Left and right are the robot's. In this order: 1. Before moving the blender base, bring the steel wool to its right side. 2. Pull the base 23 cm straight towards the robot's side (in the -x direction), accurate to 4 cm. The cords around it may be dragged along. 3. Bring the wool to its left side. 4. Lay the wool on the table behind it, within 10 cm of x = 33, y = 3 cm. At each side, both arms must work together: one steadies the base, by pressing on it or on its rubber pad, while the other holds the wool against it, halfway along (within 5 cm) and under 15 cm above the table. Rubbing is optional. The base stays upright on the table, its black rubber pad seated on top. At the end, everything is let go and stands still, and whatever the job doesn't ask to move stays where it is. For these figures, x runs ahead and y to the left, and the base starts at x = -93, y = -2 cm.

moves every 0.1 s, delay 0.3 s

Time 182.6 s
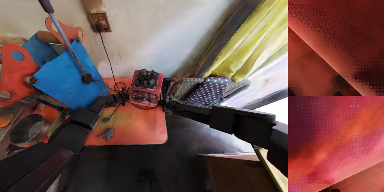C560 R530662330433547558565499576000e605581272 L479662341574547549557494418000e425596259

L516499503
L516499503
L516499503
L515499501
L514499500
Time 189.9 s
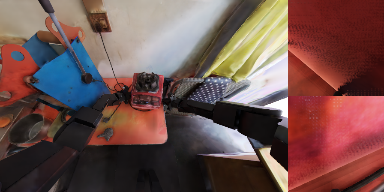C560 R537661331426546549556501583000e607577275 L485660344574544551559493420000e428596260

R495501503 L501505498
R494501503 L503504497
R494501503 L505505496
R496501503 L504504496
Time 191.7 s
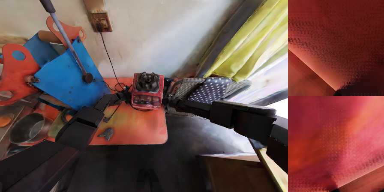C560 R534662332427547550556501583000e604578276 L486661345573546551560494420000e430597260

R451467477502492513500 L552468484506508488500
R452467471501491513500 L553468481505509488500
R452467467501491513500 L554469479505509488500
R451467465501491514500 L553469479505509489500
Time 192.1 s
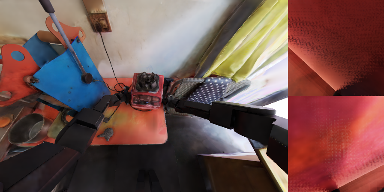C560 R533662332428547551558499582000e605579276 L485661344572546553562493422000e429598258

R450467465501491514500 L552470478505509489500
R449468463500491514500 L551470477505509488500
R448467462500490514500 L550470476505509489500
R447467462500490514500 L550471476504509489500
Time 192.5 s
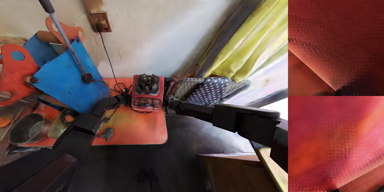C560 R534662328429546552558498581000e607579273 L485660339572545553562493422000e428600252

R447467462500490514500 L550471475504509489500
R447467460500490515500 L550472475504509489500
R448466464500490515500 L551472480504509489500
R448466464499490514500 L550473479504509489500
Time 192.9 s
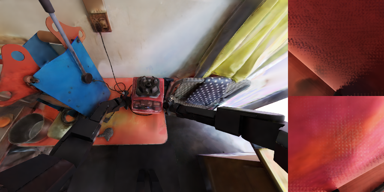C560 R534662323429547553558497581000e609579271 L485660333572545553562493422000e427601246

R448466462499490514500 L549473476504509489500
R448466463500489515500 L549473478504509489500
R448466463500489515500 L548474477504509489500
R448467461500490515500 L547474475504509489500
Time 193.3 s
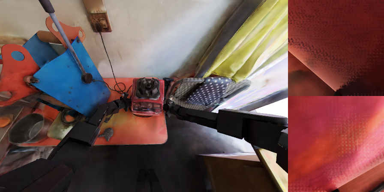C560 R534662320429547553559497581000e611580269 L485660330572544553562493422000e426602242

R448466462499490515500 L547474477504509489500
R447466461499490515500 L548475477503509490500
R448466465499490515500 L548475481503509490500
R448466460499489515500 L547475477503509489500
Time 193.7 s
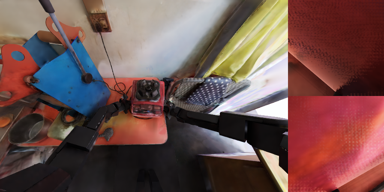C560 R534662316429546553558496581000e612580267 L485659325573543554562493422000e425603238

R449466463499489515500 L548476479503509489500
R448466460499490515500 L547476475503509490500
R448466464499490515500 L548476479503509490500
R448466459498490515500 L547476475503510489500
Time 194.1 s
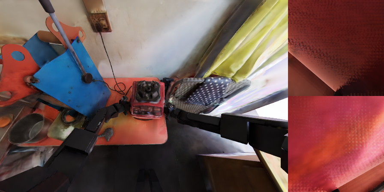C560 R534662314429546553558496581000e613580265 L485659323573543554562493422000e424603235

R449466463499490515500 L547476478503510490500
R449467459499489515500 L547477474503509490500
R449467462499489515500 L547477477503509490500
R449467459498490515500 L547477474503509490500
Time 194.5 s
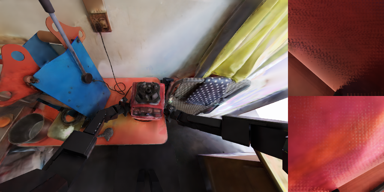C560 R534662311429546553559496581000e614581264 L485659321573543554562493422000e424603233

R449467461498490515500 L547477477502510490500
R448467458498490515500 L547478473502510490500
R448467461498490514500 L547478476502509490500
R448467462498489515500 L547478478502509490500
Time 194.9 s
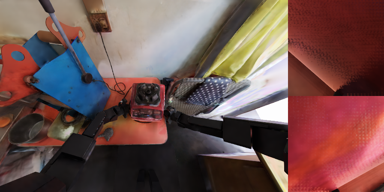C560 R534662308429546553558496581000e614581263 L484659318572543554562493422000e423603230

R445465463498488516500e496507495 L548478481502510489500
R448467458498489515500 L548478476502509489500
R448466459498490516500 L547479476502509490500
R448466461498490516500 L547479478502509490500
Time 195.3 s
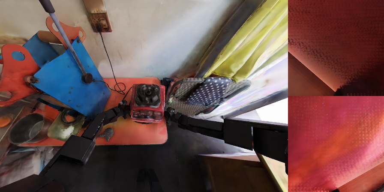C560 R534662307429546554559496581000e615581262 L484659316573543554562493422000e423603228

R448466459498490515500 L547479474502510490500
R448466460498490515500 L547479475502510490500
R448466461497490516500 L547479476502510490500
R449466460498490515500 L547479473502509490500
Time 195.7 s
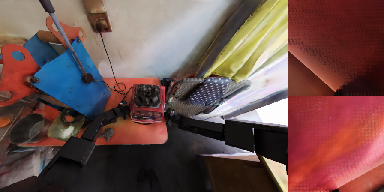C560 R534662305429546554558495581000e615582260 L484658315573542554562493422000e423603227

R449466460498490515500 L547479474502509490500
R449466461498489516500 L547479475502510490500
R449466459498489516500 L547480474502510490500
R450467460498490515500 L547480474502510490500
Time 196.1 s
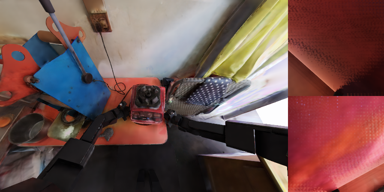C560 R533662303429546554559495581000e616582259 L484658313572542555563493422000e422603225

R450466456497490515500 L546480469501510490500
R450466458497490515500 L546480471501510491500
R450466460498490515500 L546480474501510490500
R450466459498490515500 L547480472501510490500
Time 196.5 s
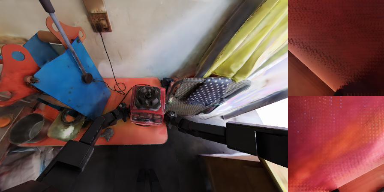C560 R533662301429546554558495581000e616582258 L484658312573542555562493422000e422603224

R451466460498490515500 L546480473501510490500
R450466456498490515500 L546481468501509490500
R451466458498490515500 L546481471502509490500
R451466460497490516500 L547481473501510490500
